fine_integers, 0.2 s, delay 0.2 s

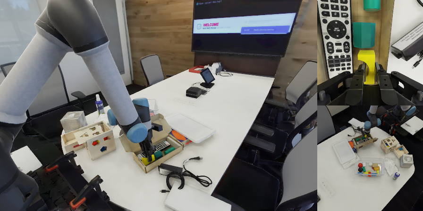R 481 -97 52, -16 -24 -96, -22 -94 27, 15. Camera 67 -512 636, 69 56 -45, 62 -78 -3
48053,-9727,5218,28491,-3529,-1902,1535

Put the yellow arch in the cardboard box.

48262,-9752,4538,28465,-3534,-1845,3035
